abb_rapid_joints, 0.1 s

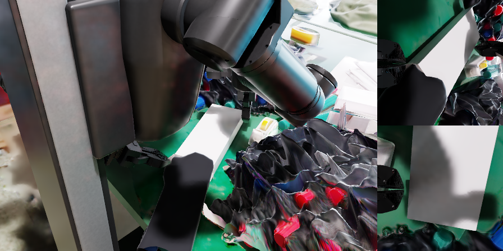R joints -50 -13 78 -87 43 39 76, 450 33 39, 19 8 -98, 84 51 20, 0. L joints 34 47 -59 -117 13 -9 49, 127 75 22, 79 -27 -55, -32 -95 1, 1. Camera -402 -561 716, 57 59 -57, 72 -70 0
T_ROB_R: MoveAbsJ [-49.5,-12.9,77.9,-87.1,43.2,39.1,76.5], vmax, fine, tool0;
T_ROB_R: g_MoveTo 0.0;
T_ROB_L: MoveAbsJ [34.3,46.7,-58.9,-117.0,13.1,-8.9,49.3], vmax, fine, tool0;
T_ROB_L: g_MoveTo 1.2;

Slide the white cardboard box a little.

T_ROB_R: MoveAbsJ [-49.8,-12.5,77.8,-86.5,43.1,38.9,76.4], vmax, fine, tool0;
T_ROB_L: MoveAbsJ [33.9,46.7,-58.5,-117.2,13.3,-8.8,49.3], vmax, fine, tool0;
T_ROB_L: g_MoveTo 0.0;
